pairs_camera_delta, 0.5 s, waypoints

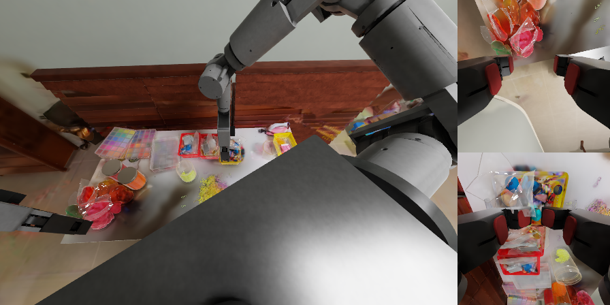R -18 -6 790, 0 52 85, 0 85 -52, 3. L -511 221 462, -1 54 84, 97 20 -11, 106. Base. Head -32 58. Camera 726, 0 -52 -85

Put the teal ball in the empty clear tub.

R: position x=+4 y=-27 z=-50 rotation rx=-0.1 ry=-0.1 rz=-0.3 grip=-3 | L: position x=+0 y=+0 z=+0 rotation rx=+0.1 ry=+0.0 rz=+0.0 | base forward=+0 left=+0 turn_left=+0.0 | head pan=+0.0 tilt=-0.1
